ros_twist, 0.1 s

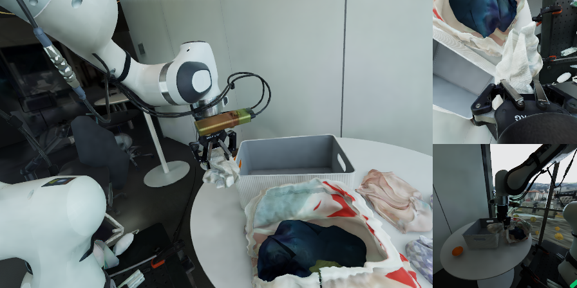R 405 140 237, -1 2 -100, -99 13 1, 59. Camera 188 -392 556, 36 85 -40, 87 -46 -20

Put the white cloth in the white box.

twist: {linear: {x: -0.001, y: 0.002, z: 0.003}, angular: {x: 0.00, y: 0.00, z: 0.00}}
gripper: {position: 0.020}
